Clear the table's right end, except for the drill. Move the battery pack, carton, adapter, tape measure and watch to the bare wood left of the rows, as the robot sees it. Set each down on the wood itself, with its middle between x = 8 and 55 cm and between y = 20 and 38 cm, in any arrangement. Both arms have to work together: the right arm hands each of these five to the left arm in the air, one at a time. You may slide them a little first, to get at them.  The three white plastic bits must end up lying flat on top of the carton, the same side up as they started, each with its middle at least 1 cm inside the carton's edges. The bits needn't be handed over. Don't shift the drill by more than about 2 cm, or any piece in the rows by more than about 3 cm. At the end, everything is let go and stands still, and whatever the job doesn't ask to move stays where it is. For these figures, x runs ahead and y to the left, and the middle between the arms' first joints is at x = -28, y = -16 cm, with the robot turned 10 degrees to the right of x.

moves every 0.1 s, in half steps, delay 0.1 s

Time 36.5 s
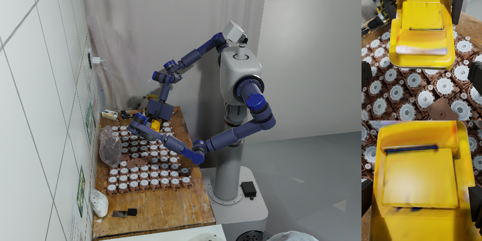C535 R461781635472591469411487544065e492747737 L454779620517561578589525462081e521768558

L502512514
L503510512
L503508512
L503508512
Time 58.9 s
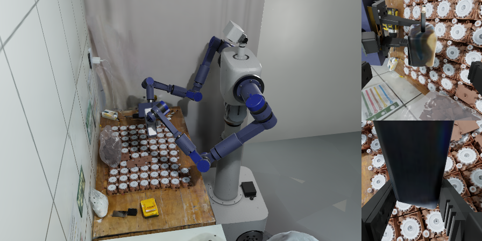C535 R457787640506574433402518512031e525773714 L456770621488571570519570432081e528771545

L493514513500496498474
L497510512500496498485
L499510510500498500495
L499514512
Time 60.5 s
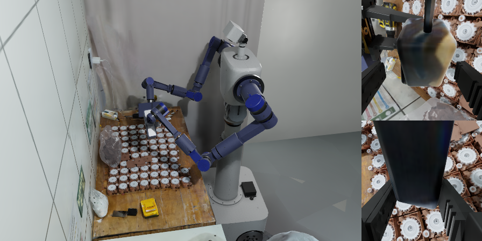C535 R457787640506574433402518512030e525773714 L453777628487571569521571432058e529774549

L500504504
L499506506
L499506506
L500504504
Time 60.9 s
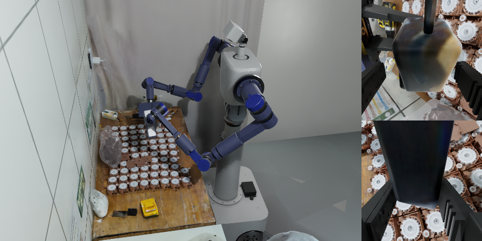C535 R457787640506574433402518512030e525773714 L453778629487571569521571432058e529774549

L500504504
L499504506
L499504506
L502504504
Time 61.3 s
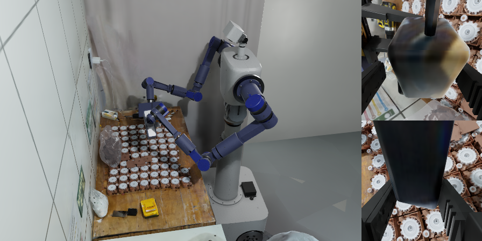C535 R457787640506574433402518512030e525773714 L453779629487571569521571432058e529774550

L500502502500500500460
L500502500500500500460
L500500500500500500460
L500500500500500500469
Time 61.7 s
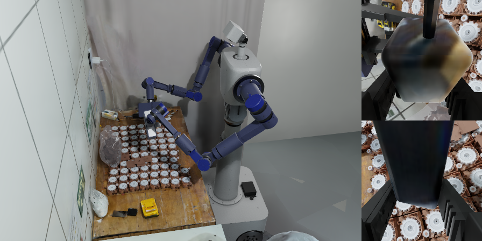C535 R457787640506574433402518512030e525773714 L453779630487571569521570432032e530774550

L500500500500502500469
L500500500500500500470
hold
hold
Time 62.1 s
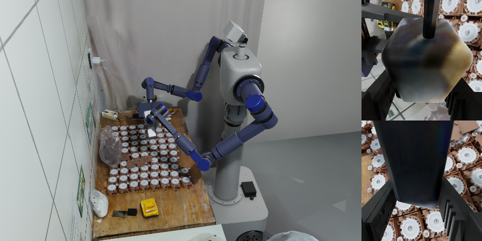C535 R457787640506574433402518512030e525773714 L453779630487571569521571432032e530774550

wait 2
R500500500500500500515
R500500500500500500515
R500500502500500500511
hold
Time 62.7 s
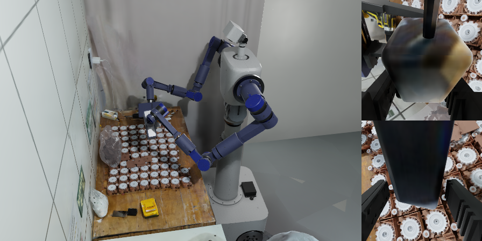C535 R457787640506574433402518512044e525773714 L453779630487571569521570432032e530774550

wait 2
R496464532
R495428564
R492440555500500500538
R494466534500500500538
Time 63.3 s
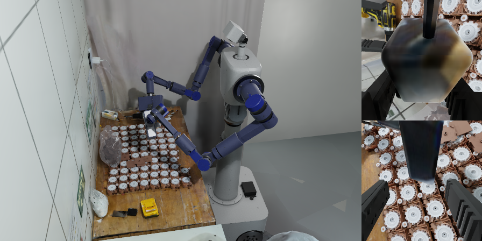C535 R456778648506574433402519511051e522772715 L453779630487571569521570432032e530774550

R496484516500500502524
R500496504500500500507
hold
hold
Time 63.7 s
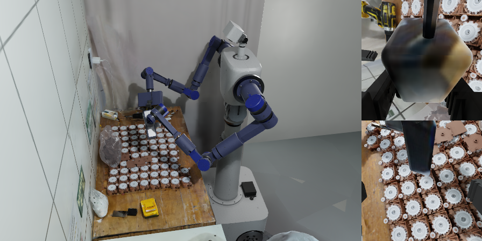C535 R456775651506574433402518511081e520771716 L453779630487571569521570432032e530775550

hold
L496504483503496494490e503500494
L489520436506482481490e511506477
L482536373510466463490e525510454
L485550321516454447490e535512437
L497552290521446440490e547512425
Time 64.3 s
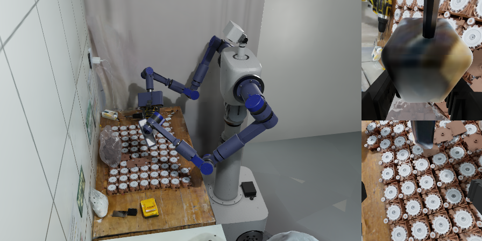C535 R456775651506574433402519511081e520771716 L450785611488569572546567443032e534776543

L519548277525442436490e555512420
L537538271531440437490e561510418
L554528283537444440490e565506423
L561516308536452450490e560500430
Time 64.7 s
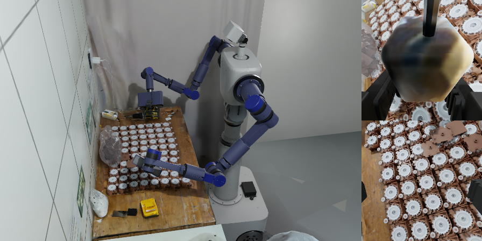C535 R456775651506574433402519511081e520771716 L456794564486558580590541486032e545778527

L562502340533460459490e554498444
L553498383525470471490e541498458
L532496433514484485490e525498477
L511498475504494496490e509498491
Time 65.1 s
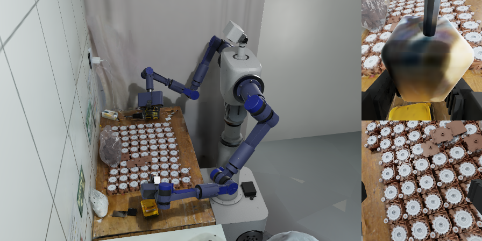C535 R456775651506574433402519511081e520771716 L467795533477545587597515518031e555778516

L502500496
hold
hold
hold
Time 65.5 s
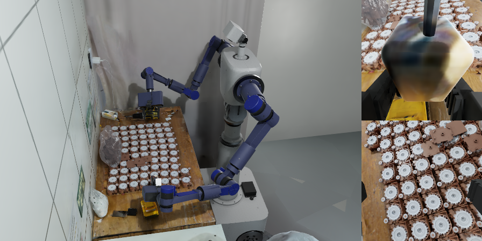C535 R456775651506574433402519511081e520771716 L468795532477544587597514519031e557779515

hold
L520550484505496492490e521506494
L568642453512486479490e568520485
L586660447511482477490e582522485
L549580475503490488490e543512493
L513516493
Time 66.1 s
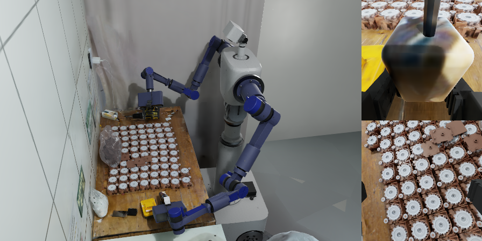C535 R456775651506574433402519511081e520771716 L480818525474542587596501528031e567781513

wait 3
L500502500
L500506500
L500508500
L500506500
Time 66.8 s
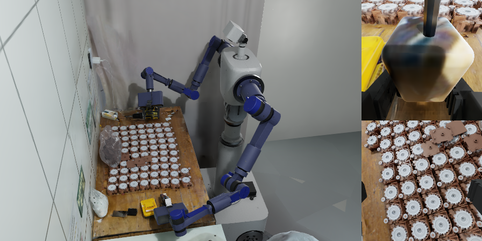C535 R456775651506574433402519511081e520771716 L481819524474542587596501528031e568782513

L500506500
L500504500
L500504500
L500506500
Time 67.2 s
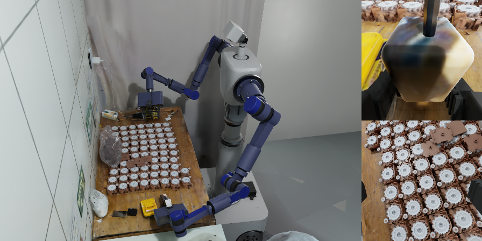C535 R456775651506574433402519511081e520771716 L481820524474542587596501528031e568782513

L500504500
L500504500
L500506500
L500504500
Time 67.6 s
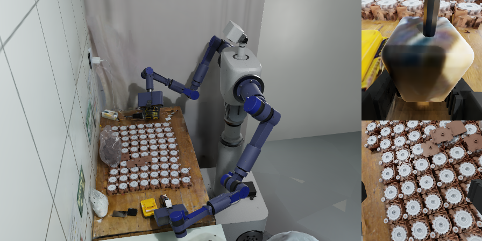C535 R456775651506574433402519511081e520771716 L481821524474542587596501529031e568782513

L500504500
L500506500
L498504502
L498504500
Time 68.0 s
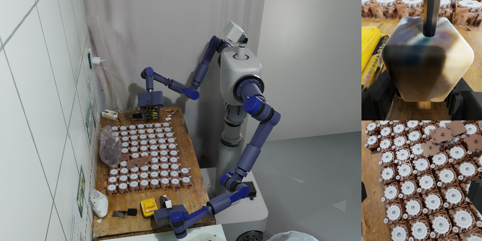C535 R456775651506574433402519511081e520771716 L481822524474542587596501529031e568782513

L500506500
L500504500
L500504500
L500506500
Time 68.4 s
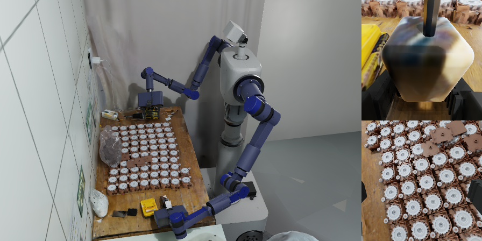C535 R456775651506574433402519511081e520771716 L481823524473542587596501529031e567782513

L500504500
L500500500
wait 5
L500498500500500500518
L500498500500500500518
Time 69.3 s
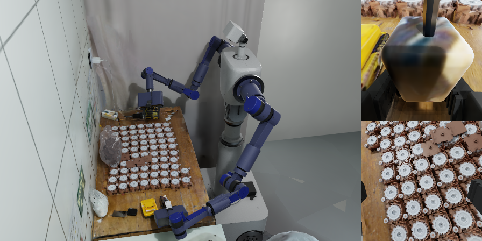C535 R456775651506574433402519511081e520771716 L480823524473541587596501529033e567782513

L500500500500500500514
hold
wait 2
L500468500
L500436500
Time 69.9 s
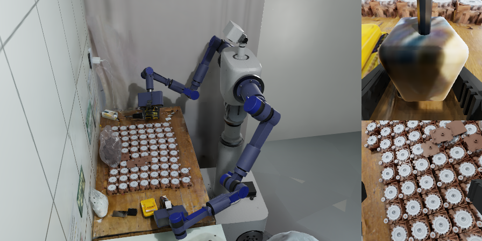C535 R456775651506574433402519511081e520771716 L480822524474541587596501529048e567782513

L500428500
L500428500
L500428500500500500535
L502428500500500500535
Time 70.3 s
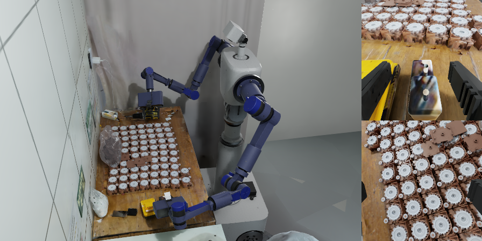C535 R456775651506574433402519511081e520771716 L480807524474542587596501528054e569781512

L500460498500500502522
L500490498500500502505
hold
hold
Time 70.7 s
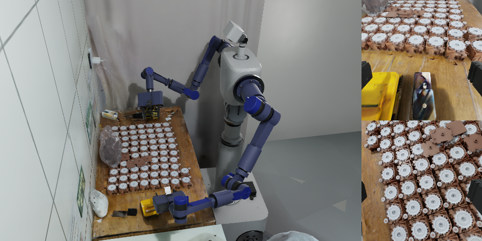C535 R456775651506574433402519511081e521771716 L480799524473541587596502529081e569781511

R500502498498500502500e506504501
R500508496490504503500e522516498
R498516498480510502500e542530499
R496524502473518503500e563542497
R493532511469524507500e585548497
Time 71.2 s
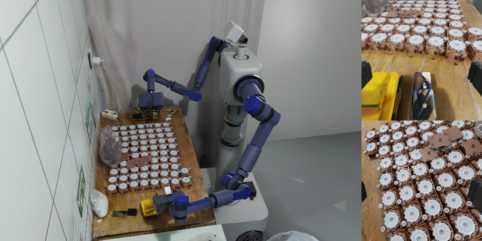C535 R455777651501567426403518515081e527775716 L480799524473541587596502529081e569781511

R491538529467532506500e601550497
R488542553469540507500e615546499
R493550582475546509500e629540498
R498558606481552508500e639530499
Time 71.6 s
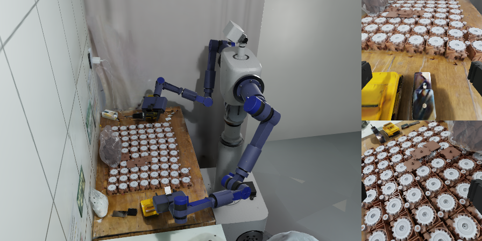C535 R453785659476547415408518535081e549785716 L480799524473541587596502529081e569781511

R506556629487554509500e639518499
R520558651495556510500e643504500
R535556661503554506500e637492499
R545546662510552505500e627482498
